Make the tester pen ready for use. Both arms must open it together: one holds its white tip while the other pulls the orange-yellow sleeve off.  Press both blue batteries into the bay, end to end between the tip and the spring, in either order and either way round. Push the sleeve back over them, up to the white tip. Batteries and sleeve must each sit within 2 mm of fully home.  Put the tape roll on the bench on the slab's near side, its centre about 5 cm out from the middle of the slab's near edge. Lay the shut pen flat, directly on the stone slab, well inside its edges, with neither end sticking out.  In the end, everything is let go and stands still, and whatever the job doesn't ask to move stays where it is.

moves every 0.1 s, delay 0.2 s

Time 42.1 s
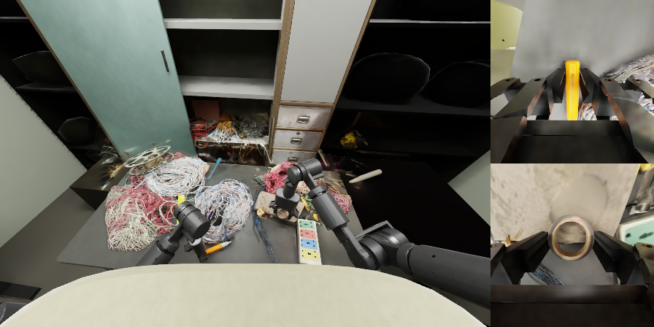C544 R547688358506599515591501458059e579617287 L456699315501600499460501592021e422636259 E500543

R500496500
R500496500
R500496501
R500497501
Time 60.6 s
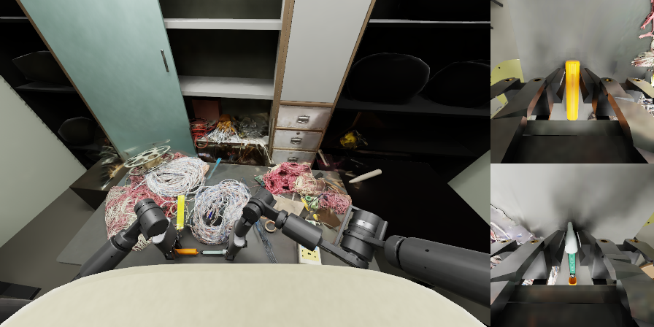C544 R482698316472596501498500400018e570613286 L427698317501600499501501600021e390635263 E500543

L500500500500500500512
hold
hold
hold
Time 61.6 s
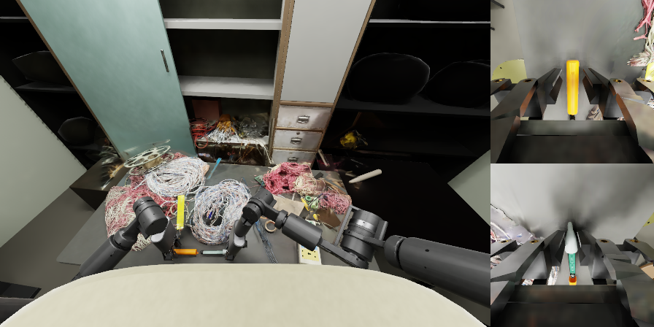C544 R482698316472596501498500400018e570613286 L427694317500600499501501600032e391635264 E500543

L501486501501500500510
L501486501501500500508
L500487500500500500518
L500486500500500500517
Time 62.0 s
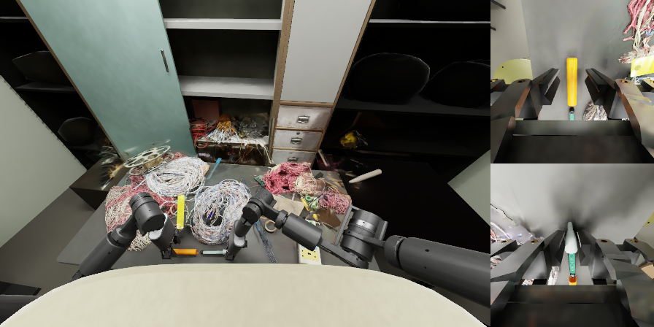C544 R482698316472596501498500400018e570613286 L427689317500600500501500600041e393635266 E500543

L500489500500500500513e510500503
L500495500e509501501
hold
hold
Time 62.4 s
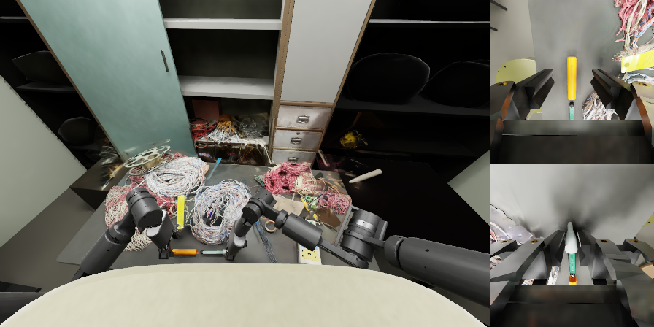C544 R482698316472596501498500400018e570613286 L427684317500600500501500600057e394634268 E500543

hold
L501500501500501500500e501499502
L504500504500504500500e502498505
L507501508500508500500e503497508
L510502511500513500500e504495511
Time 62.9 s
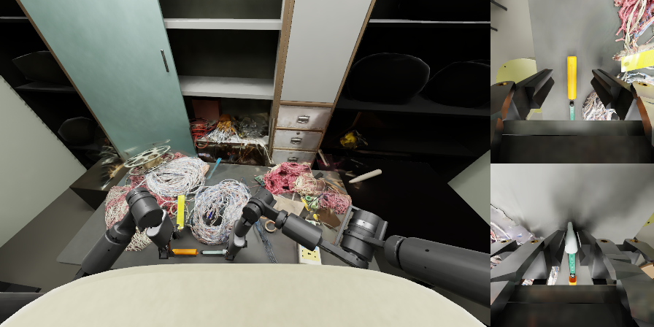C544 R482698316472596501498500400018e570613286 L428684318500600500503500600057e395634269 E500543

L513502514500516500500e505494514
L515502517500519499500e506492516
L517502519500521499500e507491518
L519502520500523500500e508489520
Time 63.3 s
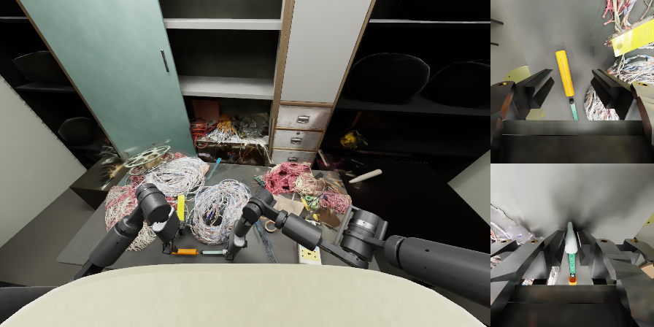C544 R482698316472596501498500400018e570613286 L433686323501600499527500596057e397631274 E500543

L520501521500525500500e508487522
L519501522500526499500e508486522
L519501523500527499500e508485522
L519500523500527500500e509483523
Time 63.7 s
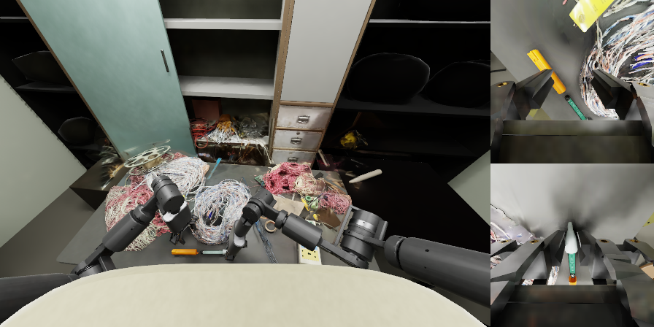C544 R482698316472596501498500400018e570613286 L441687332501600499561500579057e401627282 E500543

L517499523500527500500e509482522
L516499523500526500500e509482520
L514498523501525500500e509482519
L513497522501524499500e508482518
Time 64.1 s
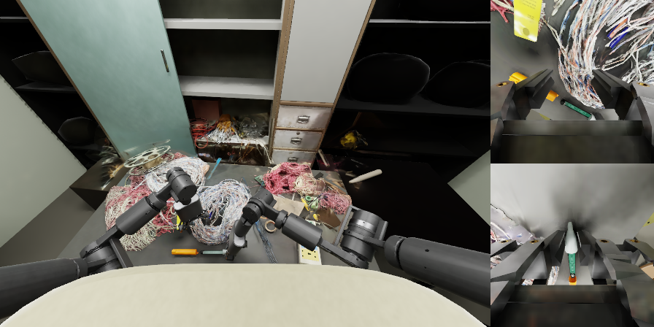C544 R482698316472596501498500400018e570613286 L448687341501600498588500548057e404620291 E500543

L511497520500523500500e507482517
L509497519501521500500e508482516
L508497518501519500500e506484513
L505497515500516500500e506485512
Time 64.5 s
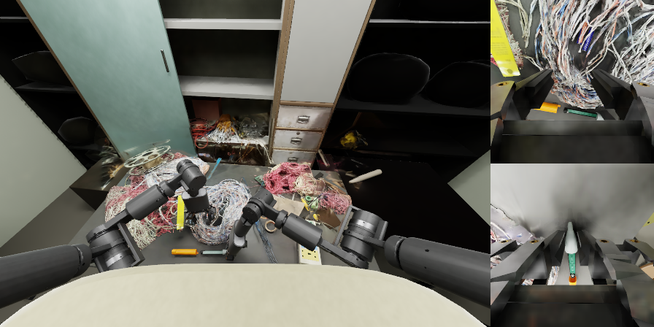C544 R482698316472596501498500400018e570613286 L453686350501600499599499514057e408612298 E500543

L505496513501513500500e505487510
L503497511501511500500e504490507
L502498508500508500500e504492506
L502499505500504500500e503494504
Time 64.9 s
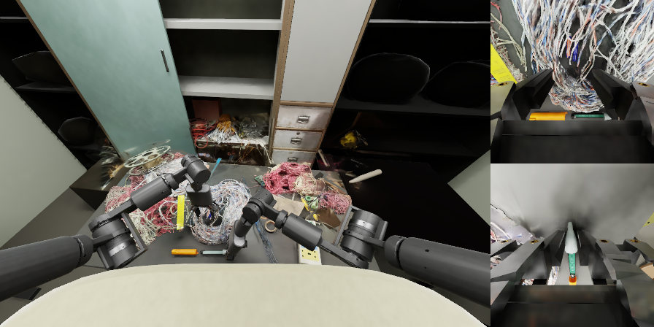C544 R482698316472596501498500400018e570613286 L454685355500600499600500493057e409607302 E500543

L501499502e501498502
hold
hold
hold
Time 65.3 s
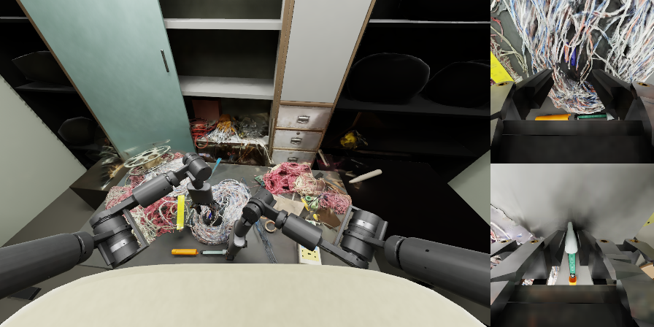C544 R482698316472596501498500400018e570613286 L455685356500600499599500490057e410606303 E500543

hold
L501504500500500500486
L501508499500500500486
L501509499500500500473
L501509499500500500486
L501506499500500500492
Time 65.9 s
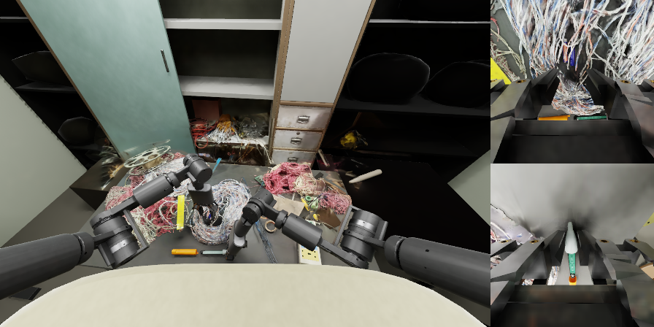C544 R482698316472596501498500400018e570613286 L455687356501600499599499490035e410606303 E500543

L501505499500500500494
L501506499500500500494e497497502
L500506499500500500495e497497502
L499505500
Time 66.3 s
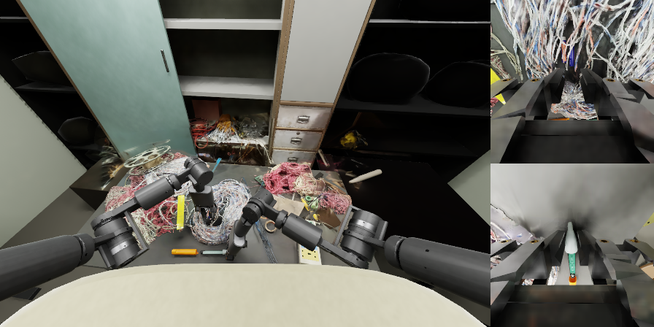C544 R482698316472596501498500400018e570613286 L457690355501600499599499489018e411607302 E500543

L500505500
L500505500
L500505500
L500504500
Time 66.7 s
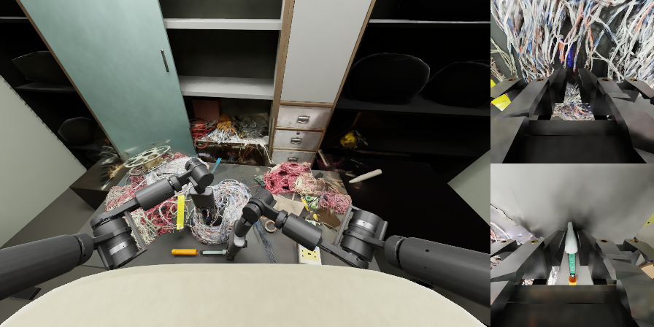C544 R482698316472596501498500400018e570613286 L456692356501600499599499490017e410607303 E500543

L500503500
L500503500
L500504500
L500504500
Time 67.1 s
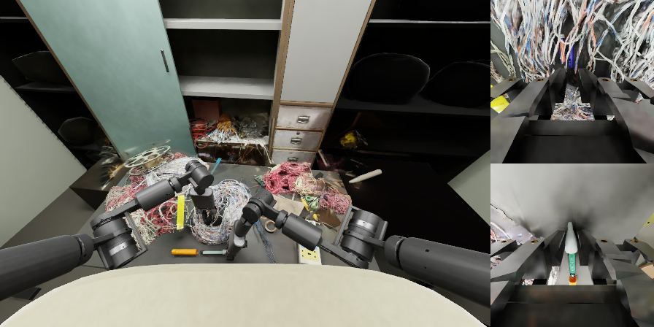C544 R482698316472596501498500400018e570613286 L456693356501600500599499490017e410607302 E500543

L500503500
L500503500
L500504500
L500504500
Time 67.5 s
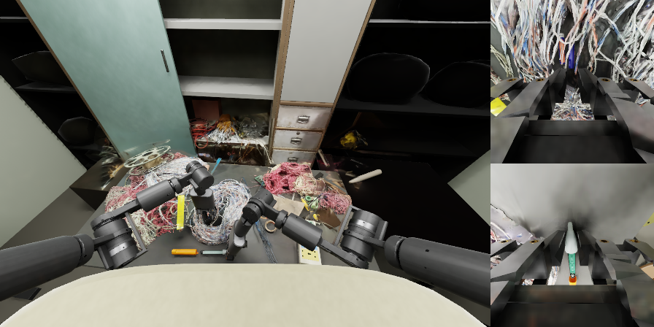C544 R482698316472596501498500400018e570613286 L456695356501600500599499490017e410607302 E500543

L500503500
L500502500
hold
hold
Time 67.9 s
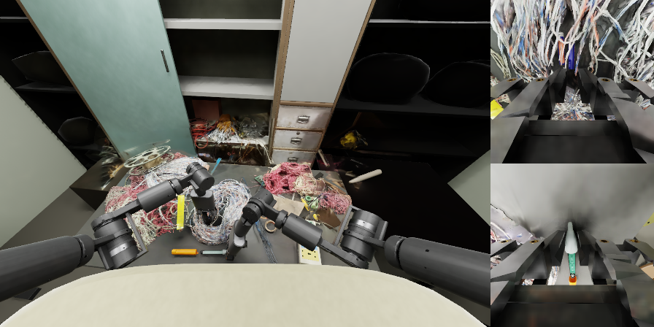C544 R482698316472596501498500400018e570613286 L456696356501600499599499490017e411607302 E500543

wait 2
L499503501
L497506502
L498506501
L499506500
L500503503
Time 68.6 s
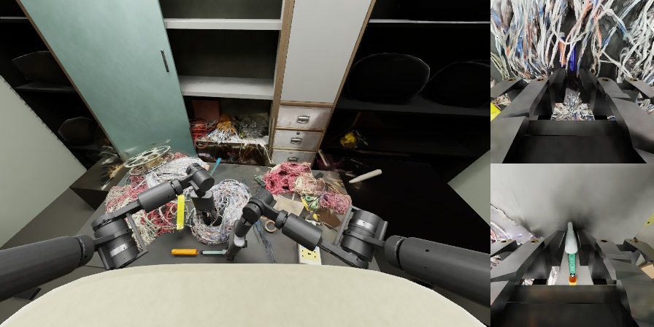C544 R482698316472596501498500400018e570613286 L455698356501600500599499490017e411607302 E500543

L501500506
L502499507
L502499507
L501498508
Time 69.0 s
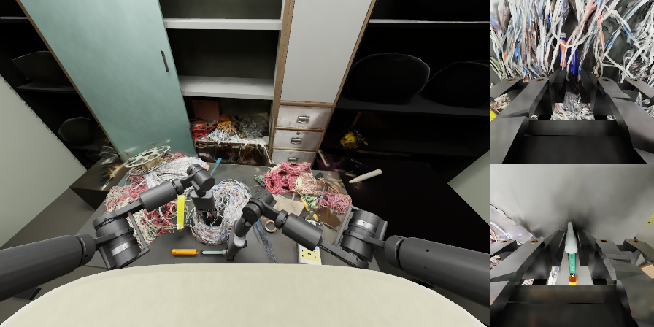C544 R482698316472596501498500400018e570613286 L455699358500600500599500489017e412606303 E500543

L501498508
L502499507
L502499507
L501500504
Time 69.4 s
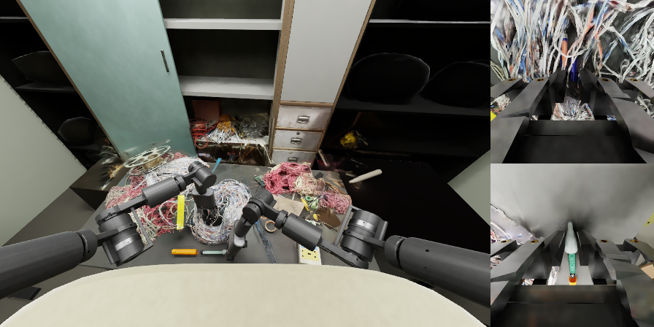C544 R482698316472596501498500400018e570613286 L456699360500600499599499490017e415603304 E500543

L500502501
L500503500
L500503500
L500502500500500500495
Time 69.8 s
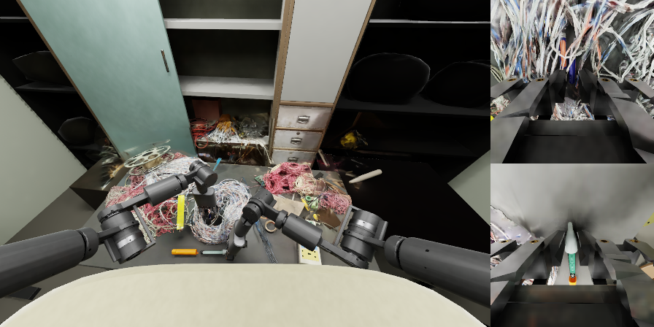C544 R482698316472596501498500400018e570613286 L456699361501600499599499490017e416602305 E500543

L500500501500500500495
L500500501500501500495
L500500501500501500495
L501500501501500500495
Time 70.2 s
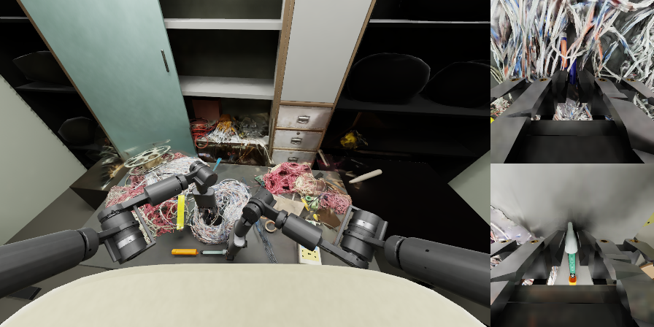C544 R482698316472596501498500400018e570613286 L456700361500600499599500490012e416602305 E500543

L501500501501500500495
L500500501500500500495e498497502
L500500500500500500495
L500500501500500500495
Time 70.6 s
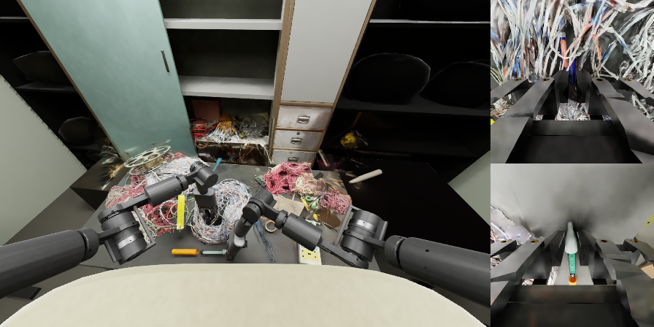C544 R482698316472596501498500400018e570613286 L457700361500600499599500489009e416602305 E500543

L499494501500500500507
L500488500
L499486500
L500489500
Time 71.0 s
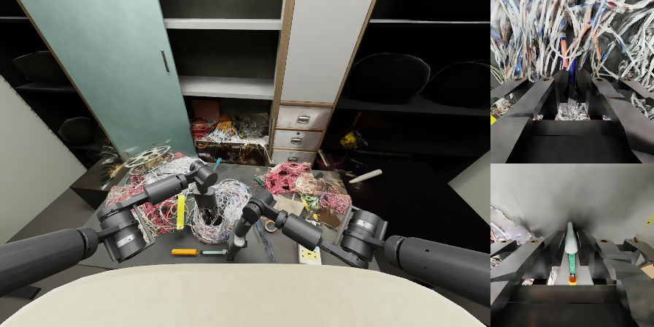C544 R482698316472596501498500400018e570613286 L456698361500600499599499489009e416601305 E500543

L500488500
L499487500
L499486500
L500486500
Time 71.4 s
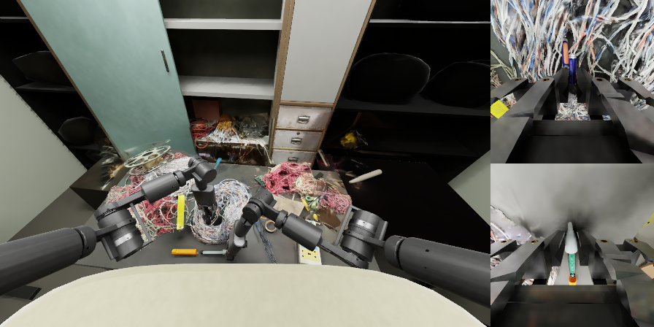C544 R482698316472596501498500400018e570613286 L456692362500600499599500489009e414601306 E500543

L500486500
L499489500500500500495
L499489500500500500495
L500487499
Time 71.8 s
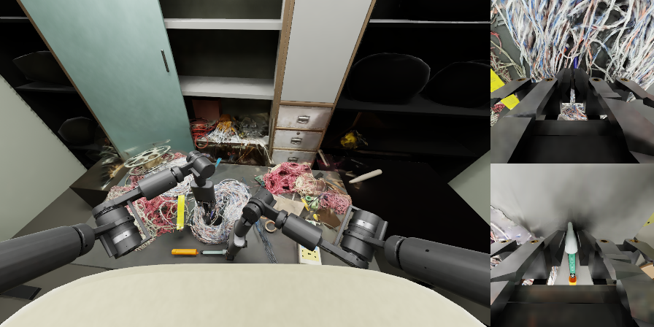C544 R482698316472596501498500400018e570613286 L456687362500600500599500489001e413599307 E500543

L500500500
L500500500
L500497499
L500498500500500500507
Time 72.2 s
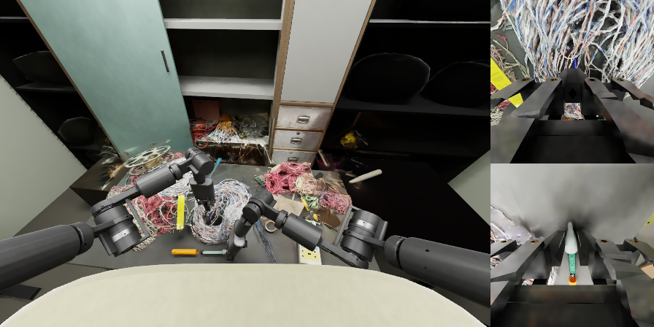C544 R482698316472596501498500400018e570613286 L455685362500600499599500489000e412599307 E500543

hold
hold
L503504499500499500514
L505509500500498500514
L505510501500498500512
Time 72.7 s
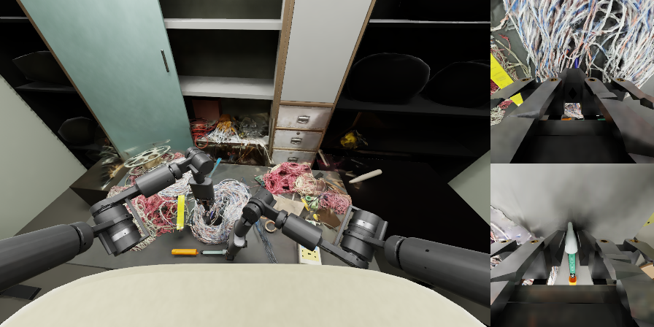C544 R482698316472596501498500400018e570613286 L456684363500600500599500490001e412599307 E500543

L504506500
L503506500500499500511
L502508500500499500511
L503508500500500500508
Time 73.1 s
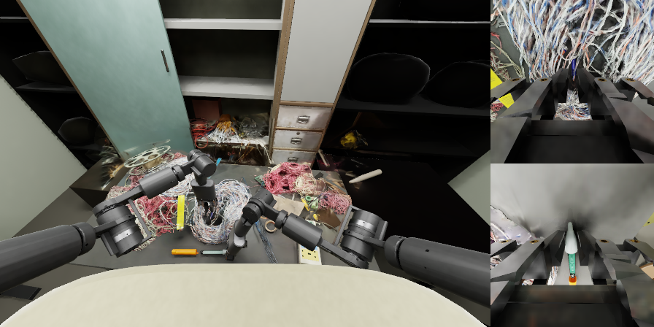C544 R482698316472596501498500400018e570613286 L457687363501600500600499492015e414599307 E500543

L502507500
L502506500500499500500
L502504500
L501504500
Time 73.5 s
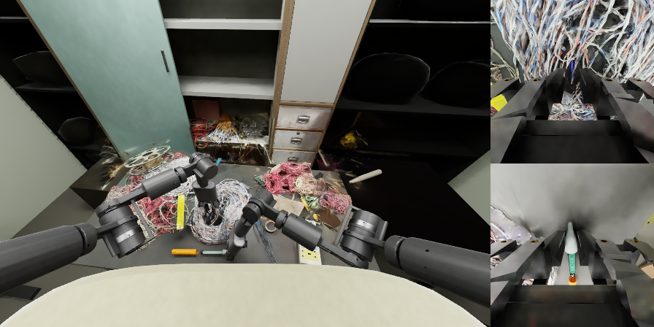C544 R482698316472596501498500400018e570613286 L458690363501600500600499492022e416599307 E500543

L500504500
L500504500
L501504500
L500504499
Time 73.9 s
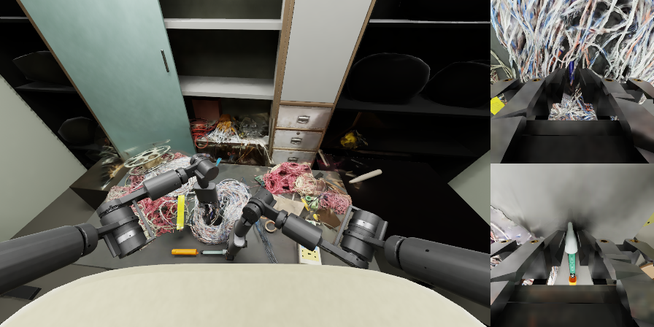C544 R482698316472596501498500400018e570613286 L458692363501600500600499493022e417599307 E500543

L500504499
L500503500e501496502
L500503500
L500503500
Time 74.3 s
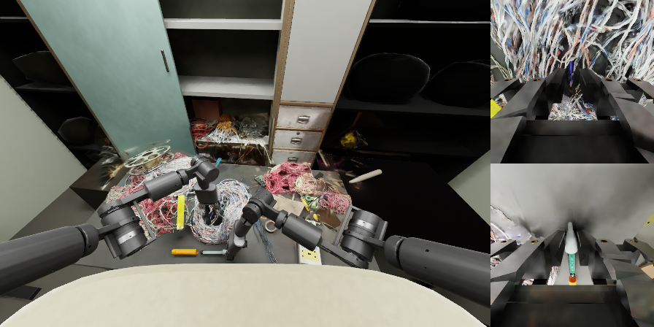C544 R482698316472596501498500400018e570613286 L459694363501600500600499492022e417599306 E500543

L500504500
L500504500
L500503499
L500503500
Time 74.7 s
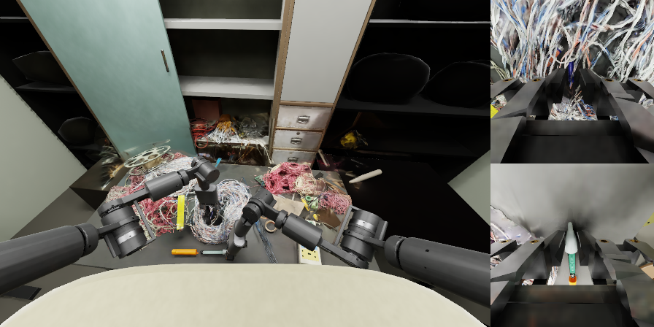C544 R482698316472596501498500400018e570613286 L459695363501600500600499493022e417599307 E500543

L500502500
hold
hold
hold
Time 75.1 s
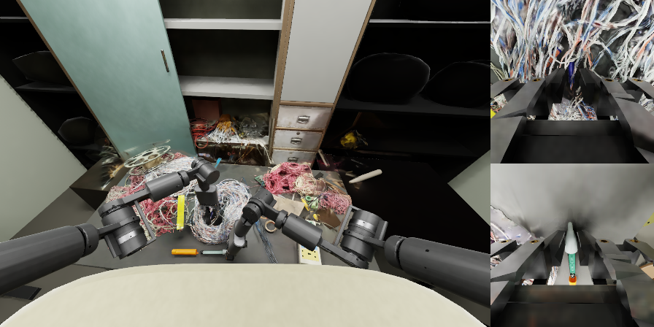C544 R482698316472596501498500400018e570613286 L458696363501600500600499493022e418598307 E500543

hold
L499502503500498500500
L499503505500496500500
L500503504
L501504501
L501504500
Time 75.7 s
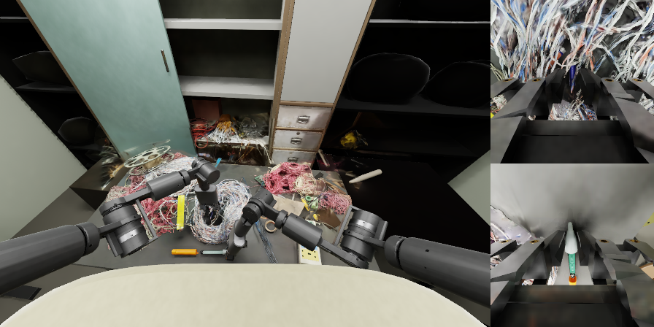C544 R482698316472596501498500400017e570613286 L458697364500600500600500496022e419597307 E500543

L500505500
L500503500500500500495
L500501500499500500495
L500500500500500500495
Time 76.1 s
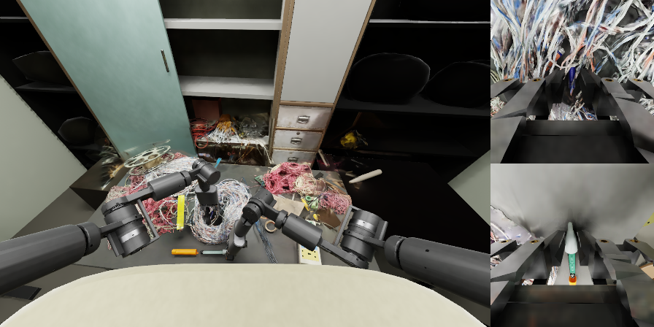C544 R482698316472596501498500400017e570613286 L458699364500600500600500496021e420597307 E500543

L501499501500500500494
L500500499500500500495
L500499500500500500495
L500501499500500500495
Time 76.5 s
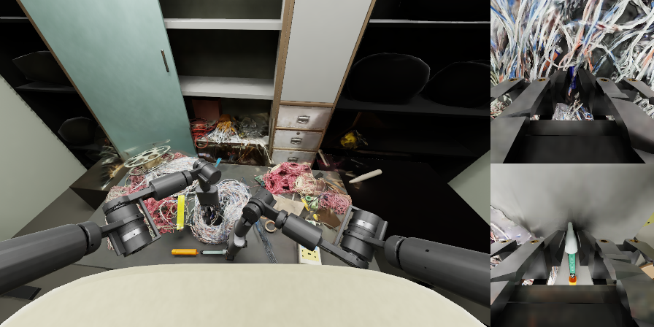C544 R482698316472596501498500400017e570613286 L459698364501600500600499496011e421596307 E500543

L501500500500500500495
L500500500500500500495
L500500500500500500495
L500500500500500500495
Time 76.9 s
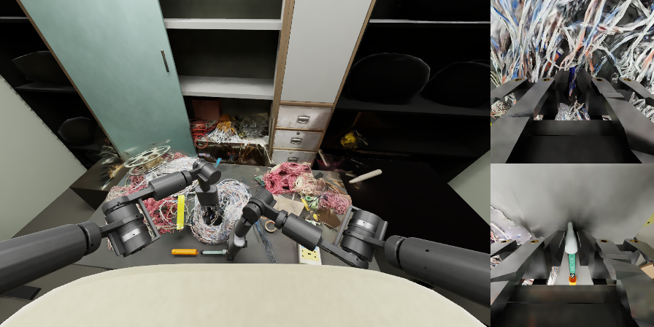C544 R482698316472596501498500400017e570613286 L459699364500600500600500496009e421597307 E500543

L500494500500500500507
L499488500
L499486500
L500486500
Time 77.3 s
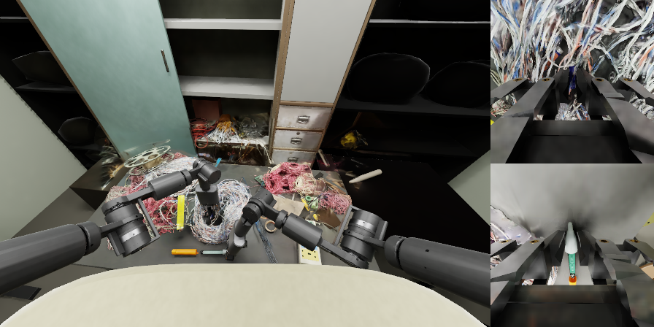C544 R482698316472596501498500400017e570613286 L459697364500600500600499496009e420597307 E500543

L500486500
L499486500
L499486500
L499487500
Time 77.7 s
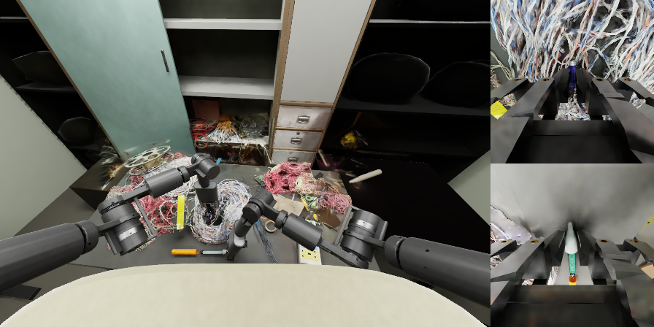C544 R482698316472596501498500400017e570613286 L459691364500600499600500496009e417596308 E500543

L499486500
L499486500
L500490500
L500490500
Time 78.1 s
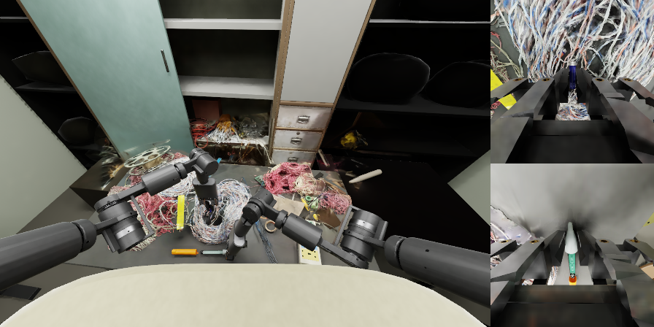C544 R482698316472596501498500400017e570613286 L458685364500600500600500496009e416596309 E500543

L499488500
L499486500
L500486500
L500492500
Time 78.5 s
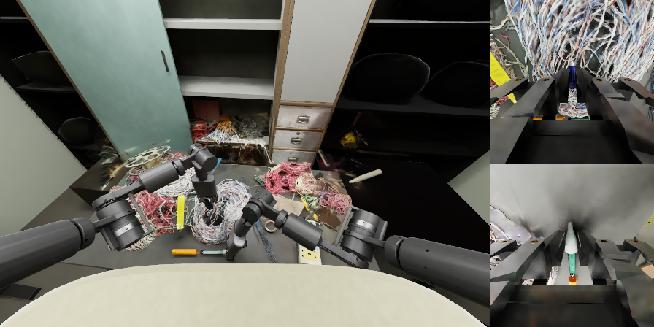C544 R482698316472596501498500400017e570613286 L458680364500600500600500496009e415595309 E500543

hold
hold
hold
hold
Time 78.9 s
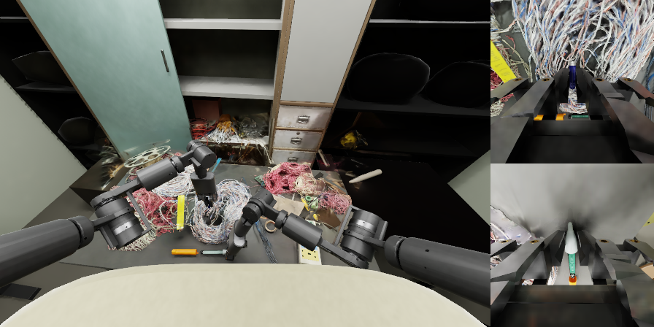C544 R482698316472596501498500400017e570613286 L458678364500600500600500496009e414594309 E500543

L501501499e501501500
L501502497500497500500e501502499
L502503494500495501500e501505497
L504504491499494501500e502507496
L505505488499492501500e502510495
L506506485500489501500e501513493
L506507483500488501500e501515491
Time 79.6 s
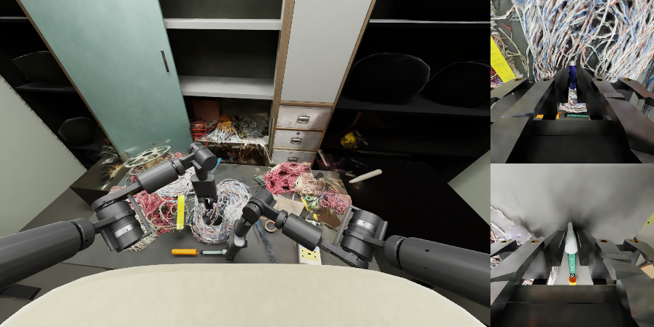C544 R482698316472596501498500400017e570613286 L459679361499600499600501507009e415597308 E500543

L507507481500487501500e502516490
L507507480500484501500e503517489
L507507478500483501500e503517488
L508506477500482501500e503518487
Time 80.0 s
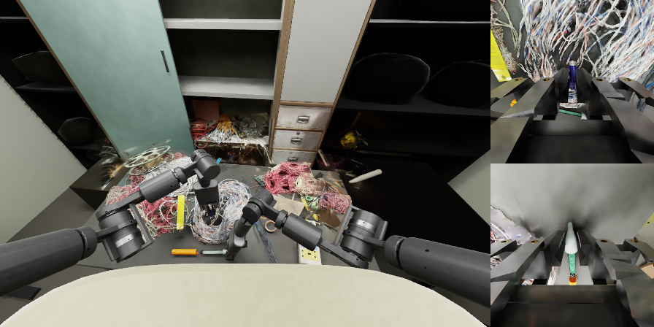C544 R482698316472596501498500400017e570613286 L462682353498600499596503528009e415603304 E500543

L508505476501481501500e503518486
L507504476501481500500e503519485
L507504476501480500500e503519484
L507503476501479500500e504517484
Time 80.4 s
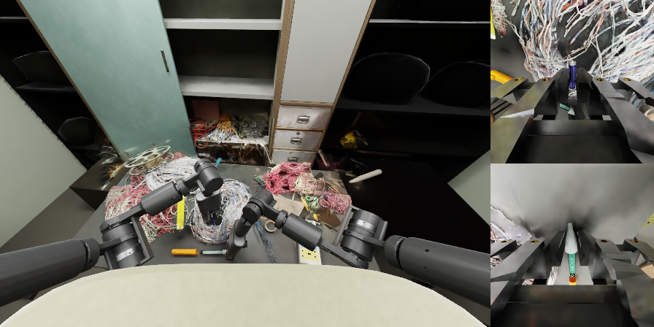C544 R482698316472596501498500400017e570613286 L465684343497600499583503555009e417611298 E500543

L506502475500479500500e504517483
L505501476500478499500e504517482
L505500477501478499500e503516482
L503500478501478499500e503515483
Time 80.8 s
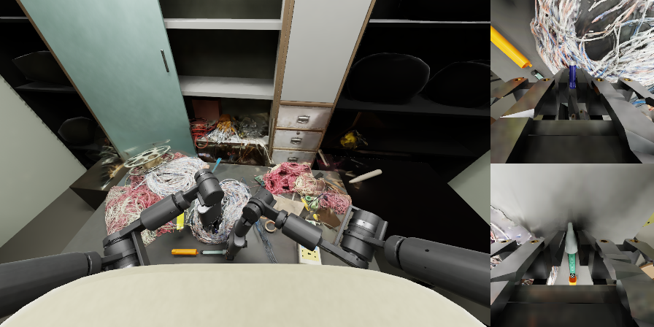C544 R482698316472596501498500400017e570613286 L468684333498600499560502580009e418618292 E500543

L503499479500480499500e503513483
L502499480500481499500e503512484
L502498482500481499500e502511485
L501498484500483499500e502510486
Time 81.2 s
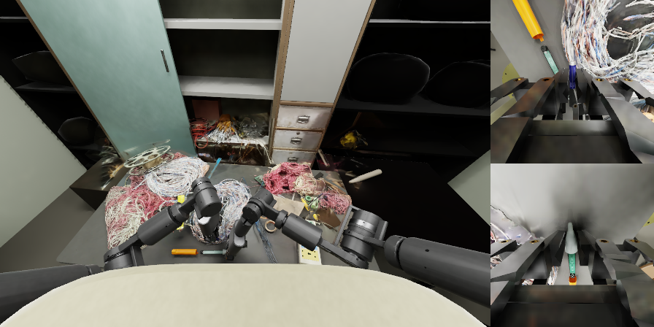C544 R482698316472596501498500400017e570613286 L469684324499600499532501595009e419623285 E500543

L501498486500485499500e502509487
L500499488500487499500e501507489
L500499490500490499500e501506491
L500499493500493499500e501504493
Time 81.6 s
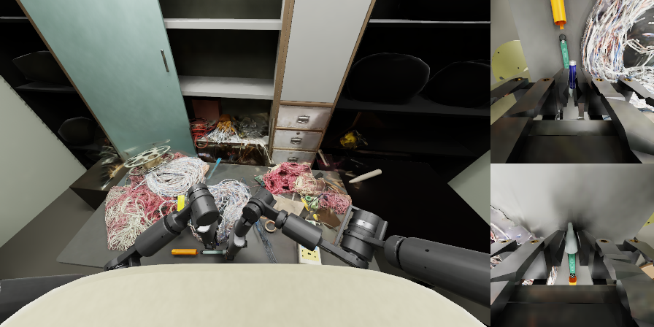C544 R482698316472596501498500400017e570613286 L469683319501600499508501600009e420627280 E500543

L500499496500496500500e501502496
Le500501499
hold
hold
